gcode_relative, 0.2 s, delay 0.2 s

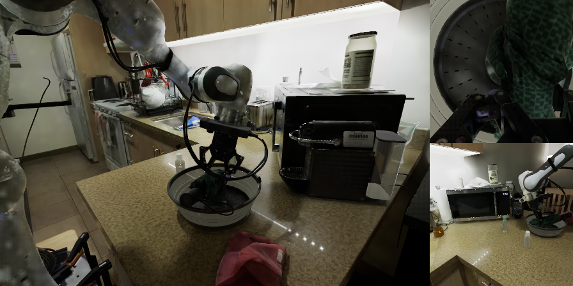R 489 -61 71, -39 -4 -92, -52 83 18, 48. Camera 98 -512 400, 62 71 -33, 74 -67 -4

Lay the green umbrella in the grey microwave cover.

G91 G1 X0.8 Y0.3 Z-5.5 A0.0 B0.0 C0.0 S8.5
